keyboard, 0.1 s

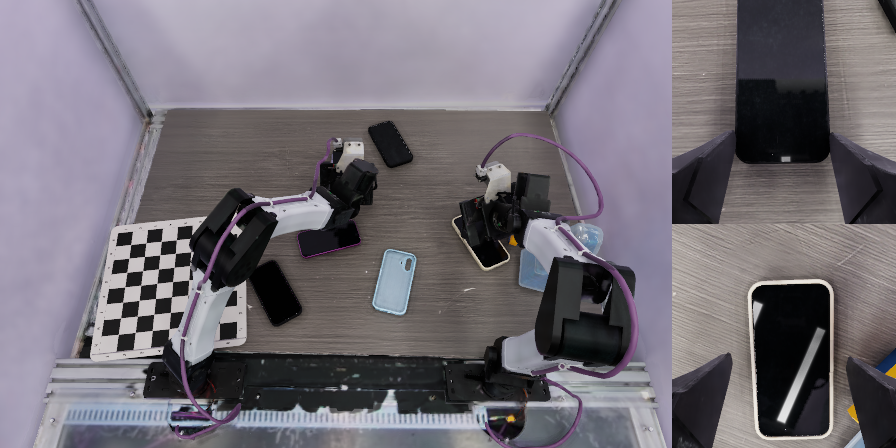R 312 896 507, -24 75 62, 93 0 36, 89. L 3 912 632, 1 53 85, 100 2 -3, 71. Camera 956, -2 87 50, 100 2 0

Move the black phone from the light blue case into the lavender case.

L> x16
